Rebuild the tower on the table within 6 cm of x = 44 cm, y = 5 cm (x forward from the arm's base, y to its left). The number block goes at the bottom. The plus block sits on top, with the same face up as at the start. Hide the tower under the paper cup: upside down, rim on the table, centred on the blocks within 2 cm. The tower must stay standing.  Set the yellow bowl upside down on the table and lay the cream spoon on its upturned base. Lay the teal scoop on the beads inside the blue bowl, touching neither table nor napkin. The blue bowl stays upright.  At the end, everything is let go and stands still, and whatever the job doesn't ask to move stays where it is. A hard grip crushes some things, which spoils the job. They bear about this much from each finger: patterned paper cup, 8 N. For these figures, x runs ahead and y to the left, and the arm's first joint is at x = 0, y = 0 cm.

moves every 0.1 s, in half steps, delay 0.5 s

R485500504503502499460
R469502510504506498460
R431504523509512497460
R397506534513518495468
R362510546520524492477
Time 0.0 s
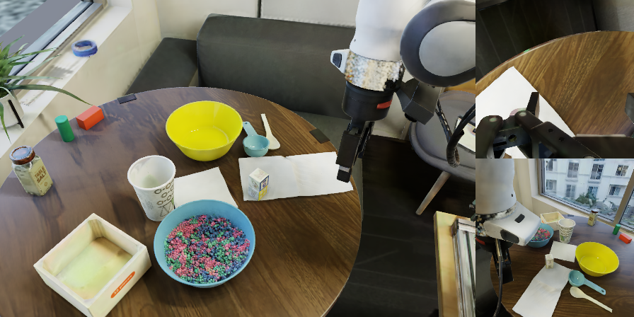C545 R545633372496598481450481415087e653541334

R340514558522528489487
R336516560522530489500
R340516560520528489500
R369512551516522491500
R396508543513518495500
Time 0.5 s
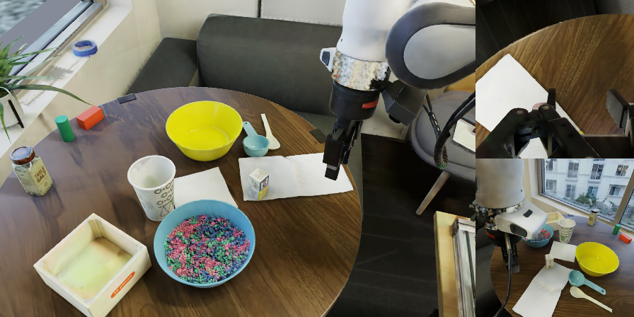C545 R535634374495599486444485418046e645540336

R435502528509512497500
R463496518507508497500
R483492510504506498500
R493490507
R499492504
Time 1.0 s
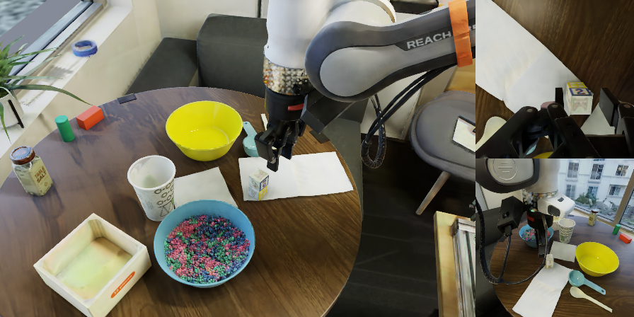C545 R511637382499600497432497426042e624541343

R499494504
R502496501
hold
hold
hold
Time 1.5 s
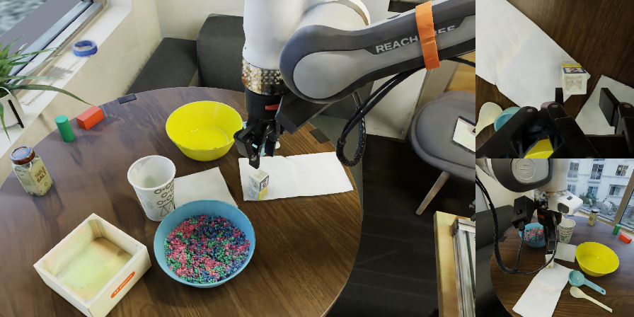C545 R506637384499600499430498428042e618542345

hold
hold
hold
hold
R499508502500498500500
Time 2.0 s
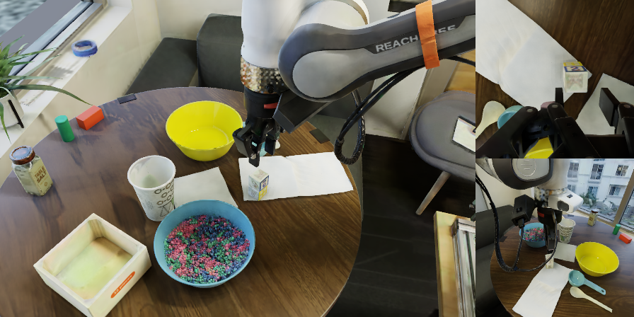C545 R506636384500600500430500429042e617543345

R497518501500496500500
R494540501500492500500
R490558500500490500500
R487574501501490503500
R489584502502490504500
R493576503501492506500
R497564501501492506500
R499544502501494506500
R500528500501494506500
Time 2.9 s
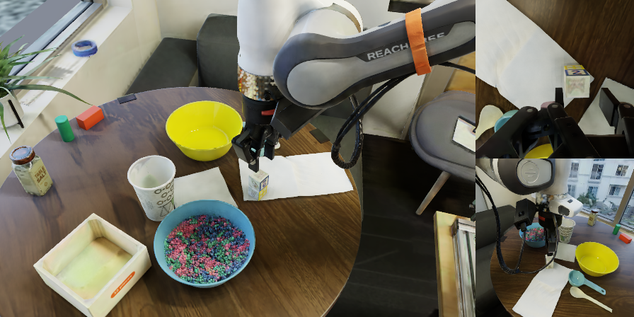C545 R506642384502600499431501428042e614543346

R500516500501494506500
R500508500501494506500
R500506500501494506500
R500506500501494506500
R500506500501494506500
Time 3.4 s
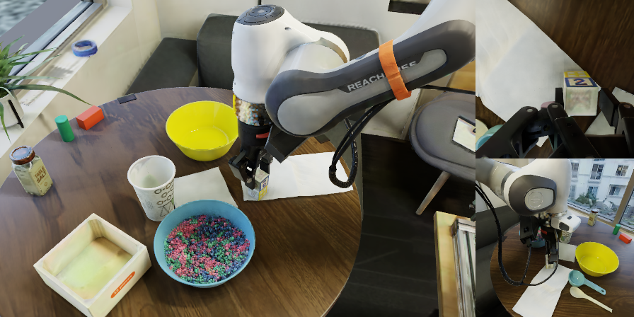C545 R505653384503600499432501427042e610545348

R500506500501494506500
R503504499501496506500
R504502501
R506498499
R506494499
R506492499
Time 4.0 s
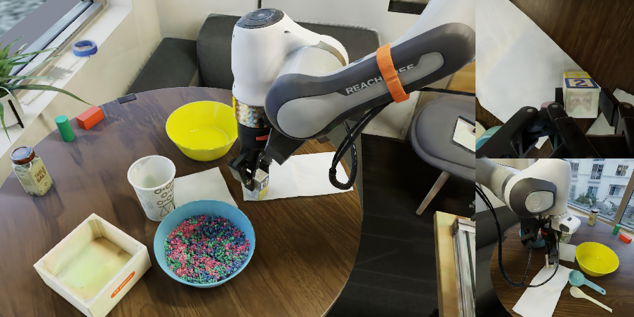C545 R504654385502600500433501426042e610545348

R504494501
R503496499
hold
hold
hold
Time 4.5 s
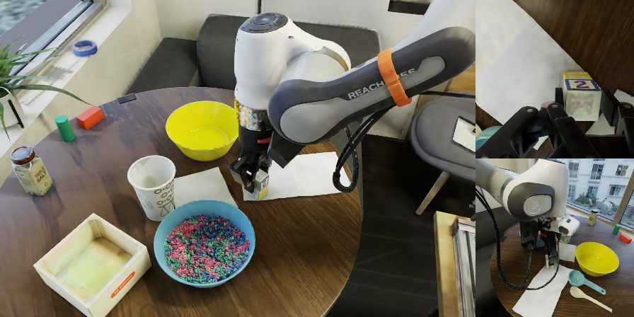C545 R504655384500600500434500425042e610545348

hold
R498502499500500500460
R498502499500500500460
R498502499500500500460
R497502498500500500469
R499490497500500500469
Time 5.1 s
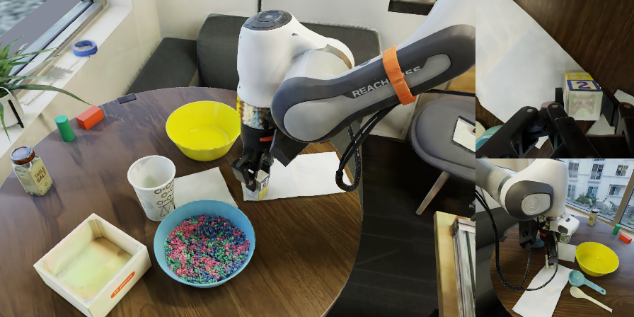C545 R505654385500600500434500425042e611545347

R501476496500500500469
R517454482500498500490
R534434468498496499490
R568440435498492499490
R598452410499488497490
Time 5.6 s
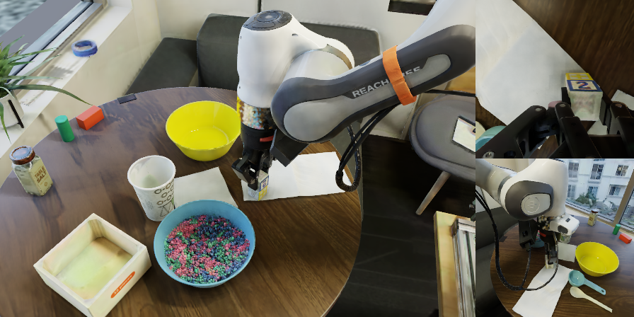C545 R505654384500600500434500425030e612544347

R619492393499484497490
R629524385499484497490
R615552402498486499490
R595570422499488502490
R564570452499492502490
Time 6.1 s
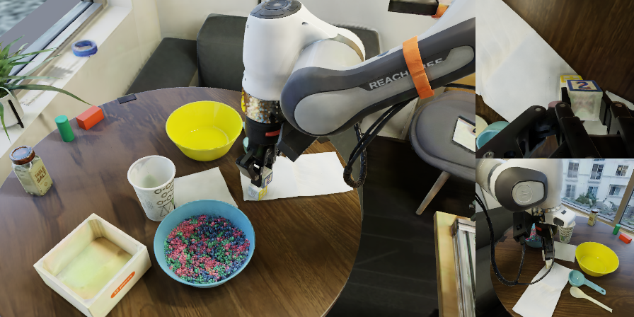C545 R509647379499600501436500423030e619542344

R539564471
R519542486
R506524492
R497510493
R493502495
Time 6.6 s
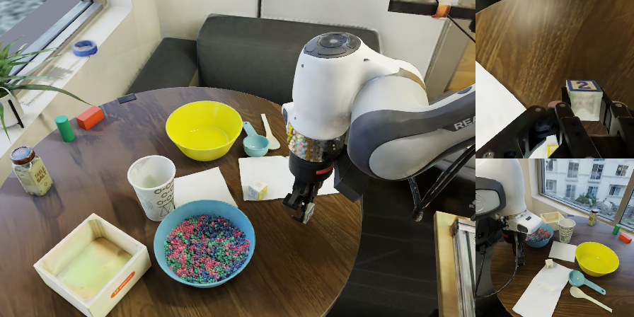C545 R528655361501600500443500418030e633540338

R493498495
R493498495
R493498495
R493498495
R492498497
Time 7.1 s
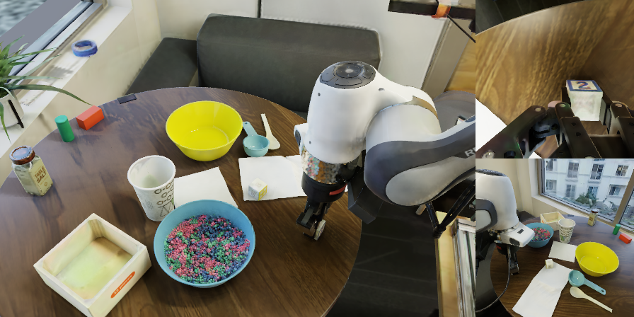C545 R531661360501600500444500417030e634539337

R496498499
R496498502
R497498505
R497498505
R496498502
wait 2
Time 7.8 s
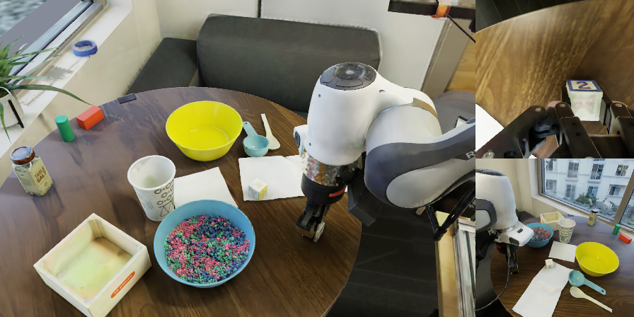C545 R530661359500600500444500417030e634539337

hold
hold
hold
R500502500500500500514
R500502500500500500512
